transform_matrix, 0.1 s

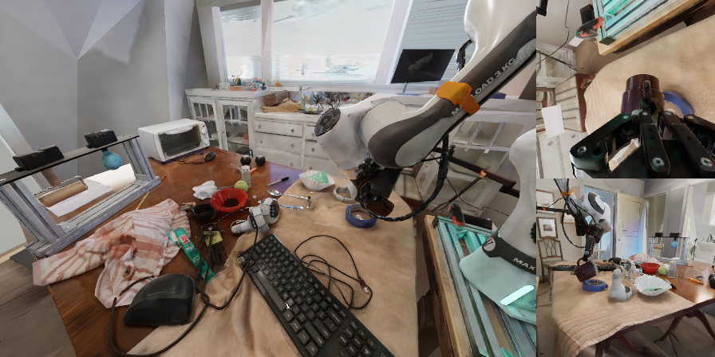R 312 -39 149, -44 -50 -74, 19 76 -63, 9. Camera 360 544 498, 46 -73 -51, -85 -52 -2
matrix: -0.877 0.189 -0.442 0.312 0.418 0.756 -0.504 -0.039 0.239 -0.626 -0.742 0.149; gripper: 0.009

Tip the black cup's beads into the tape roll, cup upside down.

matrix: -0.926 -0.032 -0.376 0.310 0.186 0.829 -0.528 -0.056 0.329 -0.559 -0.762 0.157; gripper: 0.000
